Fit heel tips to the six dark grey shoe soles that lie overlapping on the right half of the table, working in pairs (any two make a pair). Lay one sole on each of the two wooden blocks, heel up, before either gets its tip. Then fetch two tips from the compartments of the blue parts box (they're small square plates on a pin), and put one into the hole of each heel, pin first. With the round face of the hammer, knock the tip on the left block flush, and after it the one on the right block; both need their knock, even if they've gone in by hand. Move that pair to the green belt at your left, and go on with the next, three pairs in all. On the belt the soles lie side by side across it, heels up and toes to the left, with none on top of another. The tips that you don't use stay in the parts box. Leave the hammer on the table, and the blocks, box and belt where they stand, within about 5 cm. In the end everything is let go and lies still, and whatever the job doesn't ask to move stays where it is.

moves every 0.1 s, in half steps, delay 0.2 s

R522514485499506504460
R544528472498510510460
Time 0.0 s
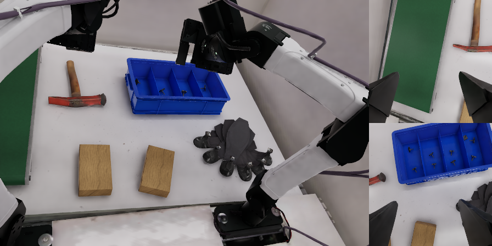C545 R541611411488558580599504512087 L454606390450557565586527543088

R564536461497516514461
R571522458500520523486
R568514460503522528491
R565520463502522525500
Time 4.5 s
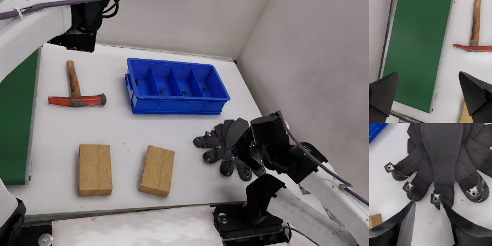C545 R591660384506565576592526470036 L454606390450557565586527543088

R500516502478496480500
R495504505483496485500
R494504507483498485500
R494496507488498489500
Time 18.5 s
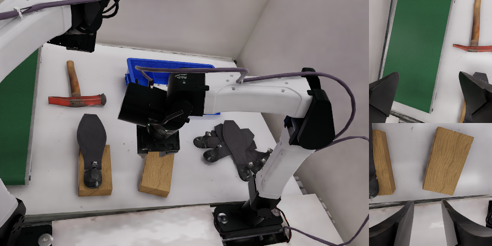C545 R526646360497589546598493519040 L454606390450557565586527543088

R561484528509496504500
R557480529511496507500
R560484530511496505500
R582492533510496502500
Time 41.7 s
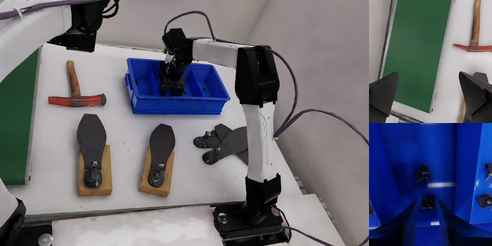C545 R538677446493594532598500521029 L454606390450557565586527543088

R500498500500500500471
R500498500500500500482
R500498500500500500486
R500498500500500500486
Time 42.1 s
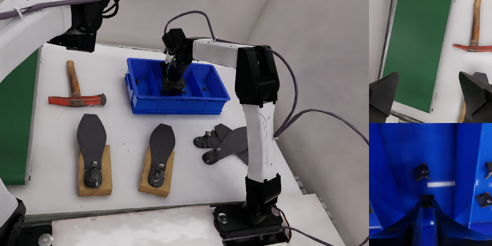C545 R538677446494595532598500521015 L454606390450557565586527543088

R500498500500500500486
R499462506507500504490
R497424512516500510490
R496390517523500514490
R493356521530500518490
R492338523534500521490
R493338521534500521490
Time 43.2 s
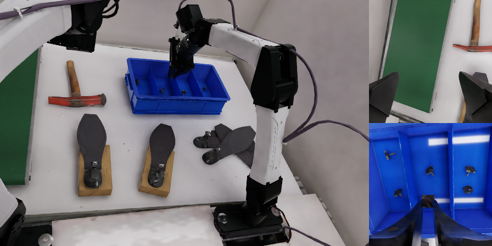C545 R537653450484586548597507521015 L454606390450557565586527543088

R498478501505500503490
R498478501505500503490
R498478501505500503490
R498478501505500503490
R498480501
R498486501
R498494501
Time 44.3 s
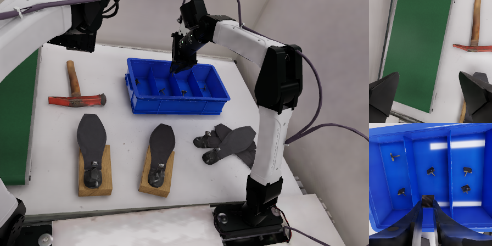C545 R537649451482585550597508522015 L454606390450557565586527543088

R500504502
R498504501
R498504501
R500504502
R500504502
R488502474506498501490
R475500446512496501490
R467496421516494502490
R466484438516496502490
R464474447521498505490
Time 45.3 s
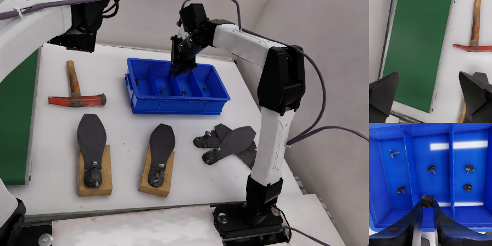C545 R534651442480584550596507526015 L454606390450557565586527543088

R471480451523502506490
R476494434522504504490
R478494447516504502490
R472488449520502503490
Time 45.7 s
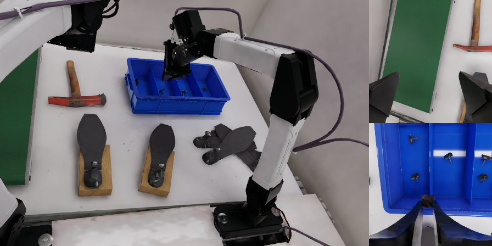C545 R529649432476579557595507531015 L454606390450557565586527543088

R474488450521504505490
R476494432522504504490
R480494447518504503490
R477488451519504505490
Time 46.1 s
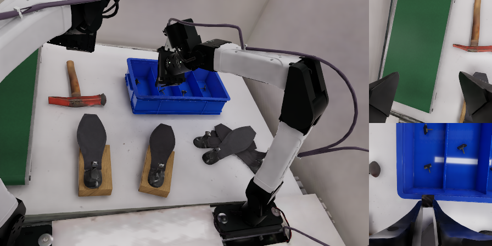C545 R523647421472574562593506535015 L454606390450557565586527543088

R479490451521506505490
R480496435522506504490
R483496446518504503490
R480492449517506504490
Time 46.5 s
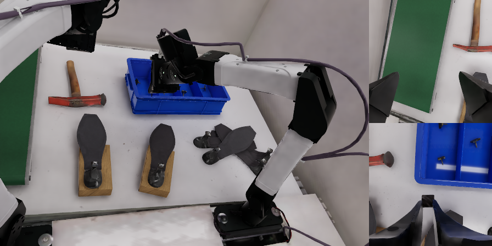C545 R519646413469568566592506538015 L454606390450557565586527543088

R483492452519508505490
R481494437521506505490
R487498447517506504490
R486494449519506505490
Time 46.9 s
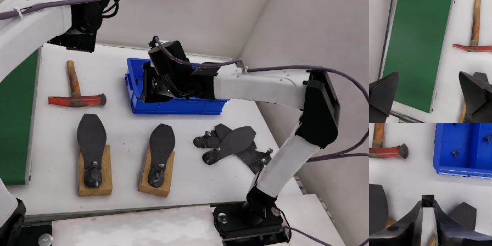C545 R514645403464562570591505542015 L454606390450557565586527543088

R486492451521508507490
R482494440523508506490
R488496449517506504490
R489494454517508506490
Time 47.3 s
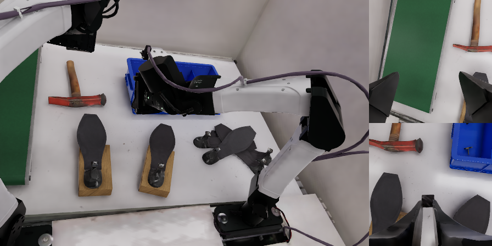C545 R509644392460556573589504546015 L454606390450557565586527543088

R491496454519508505490
R485498438523508506490
R489504448518506503490
R488508451518508503490
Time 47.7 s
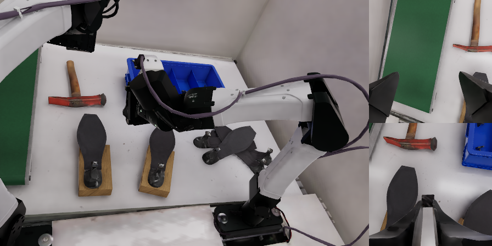C545 R504641382455548575587505549015 L454606390450557565586527543088

R489514456520508501490
R482516442522508502490
R484518450518506501490
R484516450520506503490
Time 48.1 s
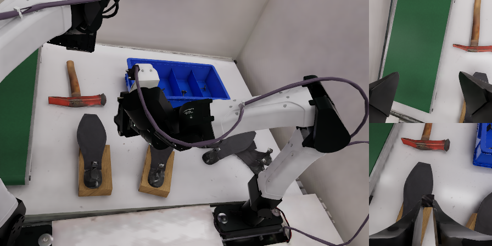C545 R500639372451540577585505552015 L454606390450557565586527543088

R482508456521508505490
R478506449523506506490
R481508454522504504490
R487518470518506503490
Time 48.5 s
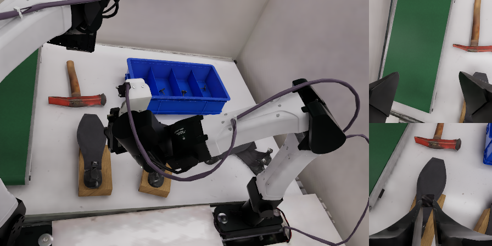C545 R495640361447532578583504555015 L454606390450557565586527543088

R493524488514510502490
R496532493513510499490
R500540492511508497490
R502538490510506494490
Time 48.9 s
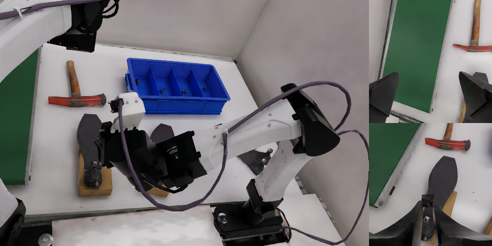C545 R493641357446528579583505555015 L454606390450557565586527543088

R506536493510506494490
R510538494510506492490
R510542494510506492490
R512546495509506490490
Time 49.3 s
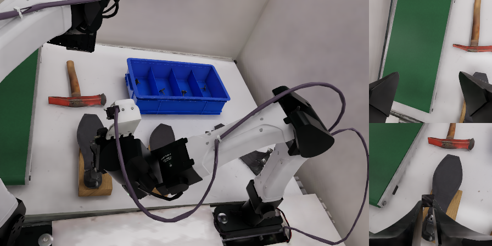C545 R491643356445526579583507555015 L454606390450557565586527543088

R513544497509506488490
R516540500509506488490
R516534502509506490490
R517532504509506490490
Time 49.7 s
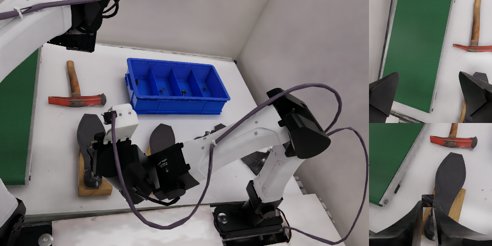C545 R490644354445525579583507555015 L454606390450557565586527543088

R517532504509506490490
R519534505509506488490
R517532504507506487490
R512520503506504491490
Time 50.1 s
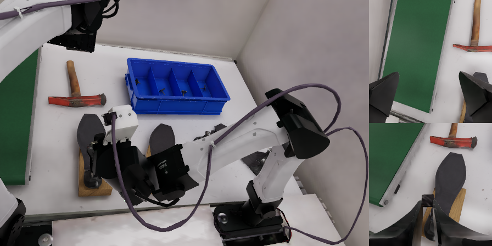C545 R491646354446525580584506554015 L454606390450557565586527543088

R507506504
R506500501
hold
hold
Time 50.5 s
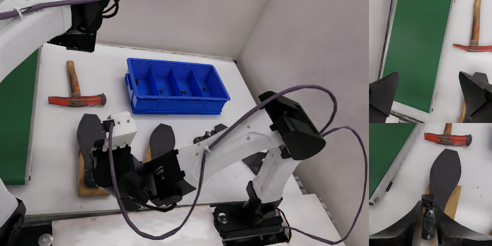C545 R492648355448524582585502553015 L454606390450557565586527543088

hold
hold
hold
hold
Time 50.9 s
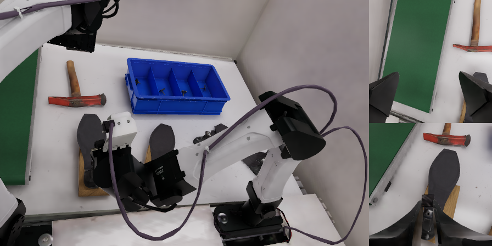C545 R492648355449524582585501553015 L454606390450557565586527543088

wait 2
R499504496
R501508494
R502514492
R504518491
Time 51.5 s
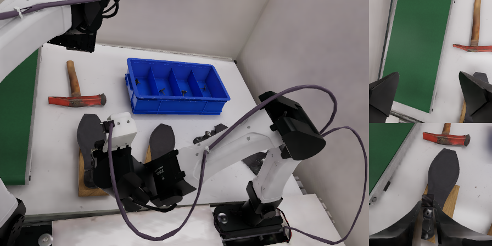C545 R492649354448524582585500553015 L454606390450557565586527543088

R501516494
R500512498
R498508500
R498506501497504505490
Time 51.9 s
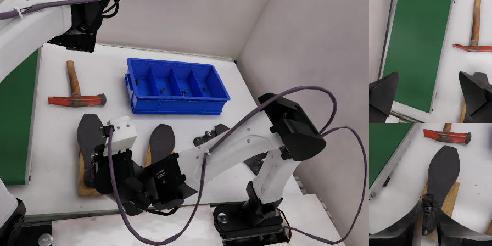C545 R493650353448525582584498554015 L454606390450557565586527543088

R498504501497504505490
R498504501497502505490
R498504501
hold
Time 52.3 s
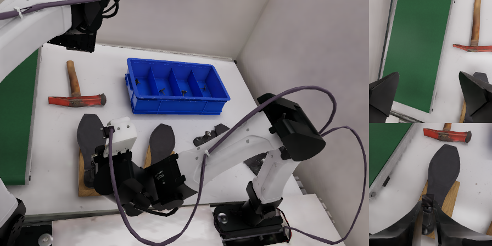C545 R493651353448525582584500554015 L454606390450557565586527543088

R498508501
R498514500
R498512500
R498512500
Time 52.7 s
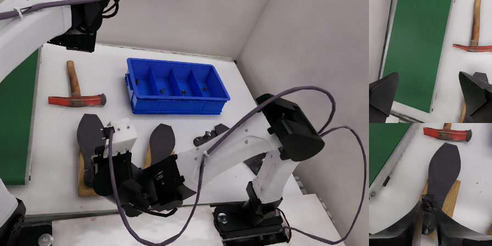C545 R493652353448525582584500554015 L454606390450557565586527543088

R498512500
R498508500
R499512498
R500514498
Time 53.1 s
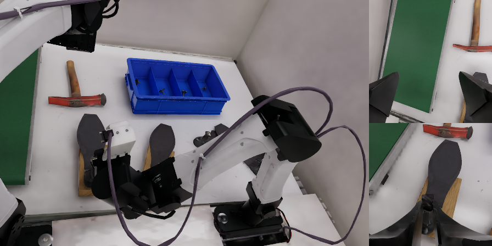C545 R493654353448525582585500553015 L454606390450557565586527543088

R500512498
R500508498
hold
hold
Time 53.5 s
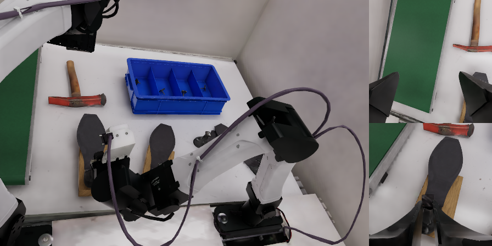C545 R493656353448525582585501553015 L454606390450557565586527543088

hold
R500502500502500500522 L505522520497500495464
R500502500502500500522 L510546540497502489464
R500502500500500498520 L516566558494504484475
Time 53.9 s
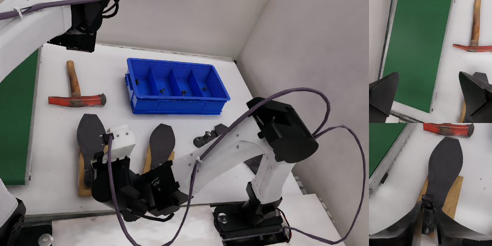C545 R493656353448525582585502553025 L455607391450557565587527542065

L516562552495504486500
R499464498 L519562554496504484500
R498434500 L522560557497506481500
R498404500 L522570568497504479500
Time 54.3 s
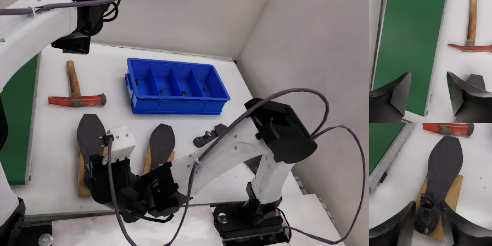C545 R493657353449525582585501553035 L456615396453562563588525541052

R494400499499500506500 L517560554497504481500
R506402516496502507493 L519562554497504481500
R522420537493504502493 L522562557497504479500
R531430555490506498495 L522570566498504477500
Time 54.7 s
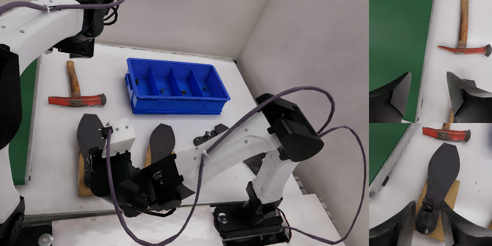C545 R493648353449525582585500553034 L458624404459567562590521538052

R525442548490506498500 L519558554499504481500
R529458557486506498500 L521552557499504479500
R530474559484504498500 L521546561502504478500
R537482572480504497500 L523558572500504475500
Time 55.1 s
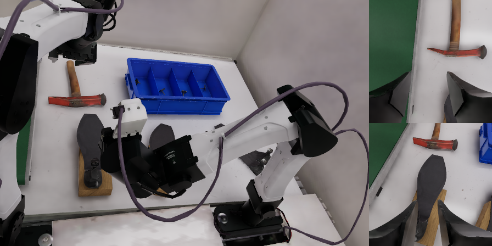C545 R498642361454527585588499548029 L460634411464572559592516536052

R533484558484502500500 L520546561501504480500
R537490557482502497500 L521546557502504478500
R538496555482500497500 L521546557504504478500
R543500565481502495500 L520554567502504476500
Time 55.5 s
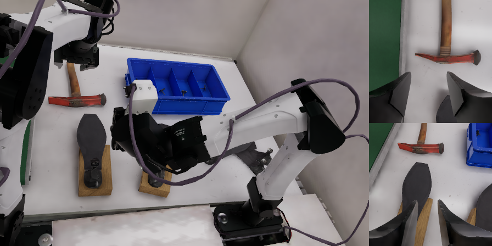C545 R503640372459532585590501543029 L462644417470578556593512534052

R538496555484502498500 L515546553503504480500
R536494553482500497500 L513554547504502485500
R536496553482498497500 L510556540507502489500
R543498565481498495500 L509572544508500492500
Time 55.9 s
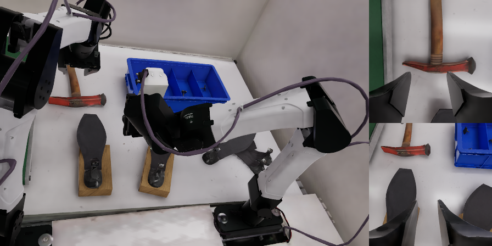C545 R509640382464538585593502538029 L463653424476581554594506532052

R538496553485498496500 L505570530504500493500
R535494550485498496500 L501550519501500494500
R535496550482496497500 L500520515504500493500
R540496562480498497500 L500500515506500493500
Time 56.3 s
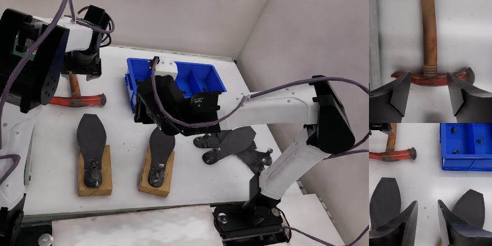C545 R515641392469544584594503533029 L464663427478581555595505532052

R534490552484498500500 L501500511503500495500
R529486547485496500500 L500502506
R525480548485496502500 L500502506
R529476563484498504500 L500502506
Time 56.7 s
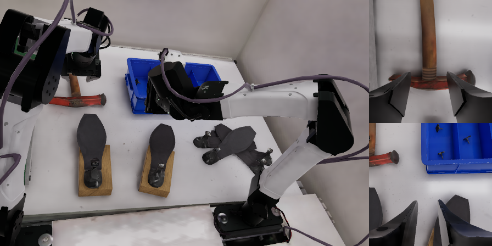C545 R522644403475553581596501528029 L464662429478580556595503532052

R523470555488498507500 L501502504
R519470554488496507500 L501504502
R517474554486496507500 L501504502
R522474568484496506500
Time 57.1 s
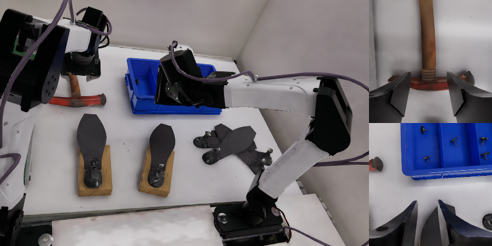C545 R529644413480558579597502524029 L464662429480580557595501532052

R517476556488498505500
R517488554485496502500
R517494554483494502500
R521490569483496504500
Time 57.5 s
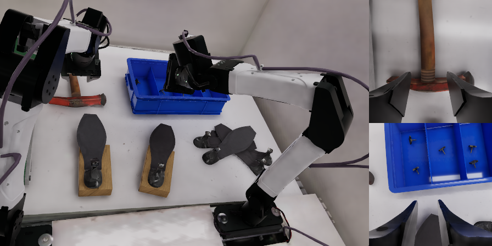C545 R534643422483561577598504519029 L464663429480580556595501532052

R520486559486498505500
R519486554486496505500
R519486554486496505500
R523486570484496506500
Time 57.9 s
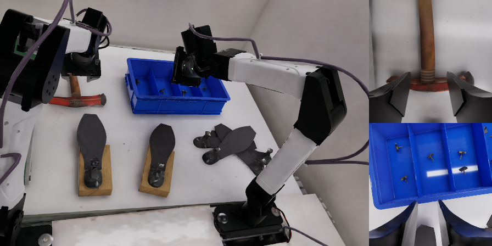C545 R540644432487567573599504514029 L464663429480580556595501532052

R520486559488498505500
R522488557486498505500
R521488555486496505500
R523484570484498506500
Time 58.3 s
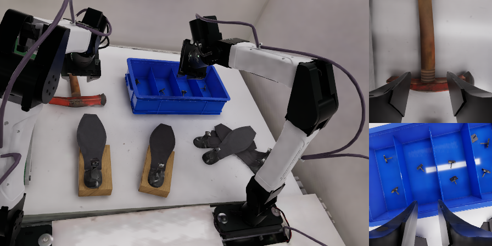C545 R545644443490572569599504510029 L464663429480580556595501532052

R523484555488498507500
R527494554484500506500
R524504550480498505500
R526506567480500507500
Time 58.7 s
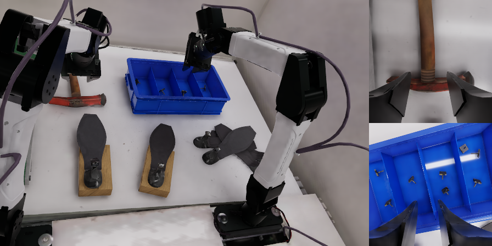C545 R551645452493575565600505505029 L464663429480580556595501532052

R521504549484498506500
R518528525481496503500
R506546510479492501500
R497558512479492501500
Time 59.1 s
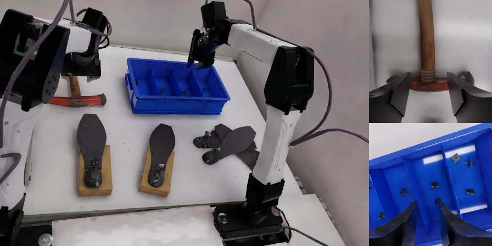C545 R556649461496581559600505501029 L464663429480580556595501532052

R497548512483492502500
R499540506485494502500
R499522506491494504500
R496514509492496506500
